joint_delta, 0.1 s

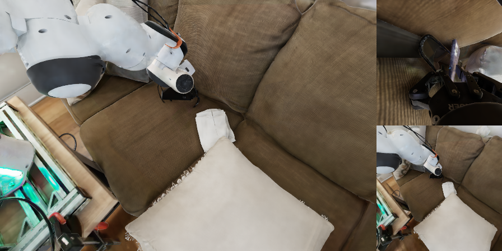R joints -32 92 32 -74 52 150 -119, 663 67 45, 37 73 -58, -70 63 35, 37. Camera 231 -527 741, 31 39 -86, 64 -76 -11

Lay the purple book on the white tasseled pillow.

R500500500500500500500463
